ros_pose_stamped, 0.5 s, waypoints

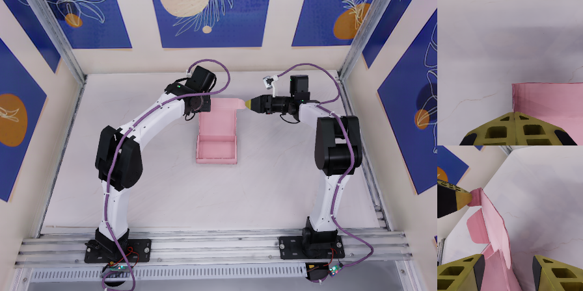R 478 -132 140, 28 92 -28, 62 -39 -68, 41. L 474 57 155, 61 -1 -80, -3 -100 -1, 0. Camera -179 -11 955, 51 -1 -86, -2 -100 0
right_pose: {position: {x: 0.4782, y: -0.1320, z: 0.1403}, orientation: {x: -0.775, y: -0.193, z: -0.309, w: 0.516}}
right_gripper: {position: 0.0408}
left_pose: {position: {x: 0.4740, y: 0.0574, z: 0.1551}, orientation: {x: 0.947, y: -0.017, z: 0.320, w: 0.001}}
left_gripper: {position: 0.0002}

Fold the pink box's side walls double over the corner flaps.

right_pose: {position: {x: 0.4816, y: -0.1169, z: 0.1357}, orientation: {x: -0.780, y: -0.186, z: -0.304, w: 0.515}}
right_gripper: {position: 0.0417}
left_pose: {position: {x: 0.4752, y: 0.0566, z: 0.1560}, orientation: {x: 0.947, y: -0.015, z: 0.320, w: -0.001}}
left_gripper: {position: 0.0000}
